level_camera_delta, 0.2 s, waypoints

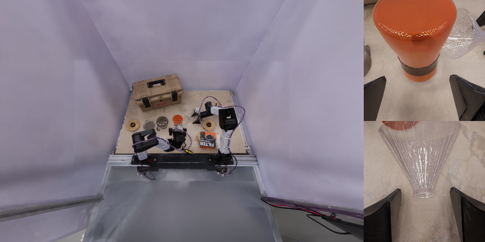R 114 937 534, -92 38 -8, -13 -9 99, 67. L -24 892 416, 2 19 98, 100 1 -2, 87. Camera 961, 1 88 48, 100 -1 0

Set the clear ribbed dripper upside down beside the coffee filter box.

R500500500500500500501 L498500500499500501501
